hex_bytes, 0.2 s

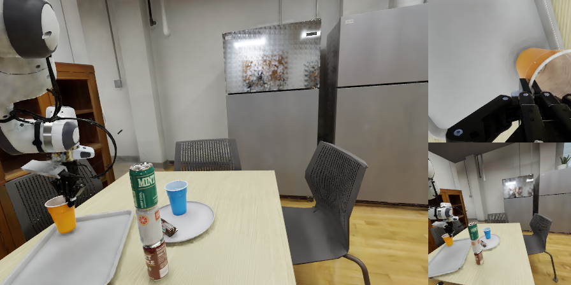R -551 362 743, -14 99 1, -96 -14 24, 5. Camera 485, -2 24 97, 100 8 0

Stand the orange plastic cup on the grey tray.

800800800800800800FF1
